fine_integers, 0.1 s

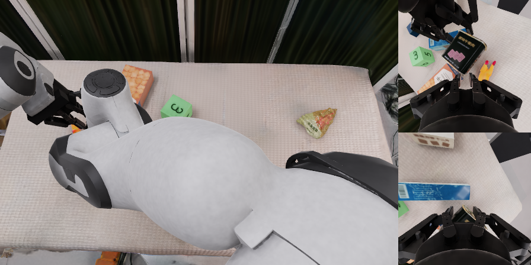R 425 202 98, -5 21 -98, -65 73 19, 53. L 517 286 113, -11 -36 -93, -52 81 -26, 23. Camera 168 -22 837, 39 -1 -92, -1 -100 0
42549,20246,9825,-10812,28994,3411,5279,51719,28602,11266,7659,-27950,4803,2283

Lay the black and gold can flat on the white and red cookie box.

43182,19560,11602,-11080,28056,3507,5291,48669,26031,11714,8217,-27285,4638,2296
